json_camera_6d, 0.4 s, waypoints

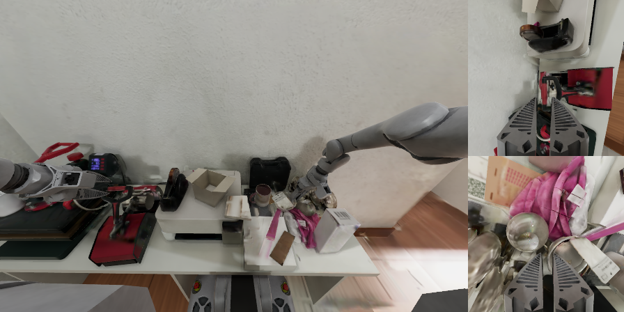R 348 244 814, -25 72 64, -93 0 -37, 26. L -493 120 541, -4 30 95, 5 95 -30, 36. Base. Camera 703, -1 -84 -54
{"right": {"position": [0.348, 0.244, 0.814], "rotation": [0.272, 0.690, -0.671, -0.928, 0.005, -0.372], "gripper": 0.026}, "left": {"position": [-0.493, 0.120, 0.541], "rotation": [0.998, -0.036, 0.051, 0.049, 0.953, -0.298], "gripper": 0.036}, "base": [0.000, 0.000, 0.000]}

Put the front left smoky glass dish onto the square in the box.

{"right": {"position": [0.347, 0.241, 0.814], "rotation": [0.274, 0.690, -0.670, -0.927, 0.005, -0.374], "gripper": 0.020}, "left": {"position": [-0.493, 0.120, 0.542], "rotation": [0.998, -0.034, 0.051, 0.048, 0.953, -0.299], "gripper": 0.037}, "base": [0.000, 0.000, 0.000]}
